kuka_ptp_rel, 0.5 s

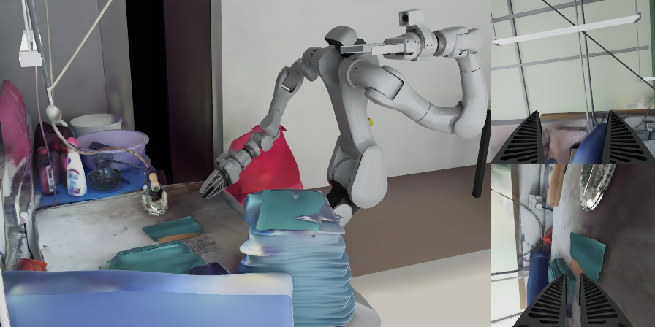R joints -108 -74 -20 -126 144 22 10, 441 -220 114, 83 33 -44, -41 -16 -90, 23. L joints 125 17 -150 -143 -123 66 -17, 203 432 744, 100 9 -1, 9 -99 -11, 119. Camera 986 1676 956, -33 -88 -34, -94 35 0

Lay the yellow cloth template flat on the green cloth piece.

R: PTP_REL {A1 -0.19, A2 -0.01, A3 0.25, A4 0.17, A5 0.06, A6 -0.21, A7 0.08}
R: GRIP(23.8)
